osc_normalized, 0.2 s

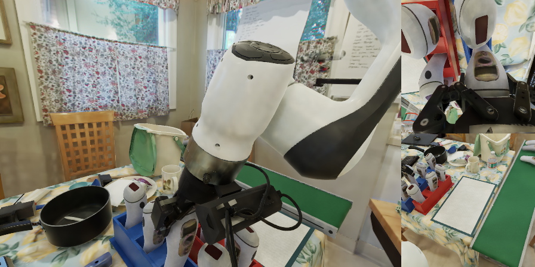R 615 235 190, 37 -15 -92, 50 87 6, 69. Camera 456 521 471, 39 -88 -27, -91 -41 4

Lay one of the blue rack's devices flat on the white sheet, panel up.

[0.000, -0.002, 0.303, 0.000, 0.000, 0.000, 0.31]
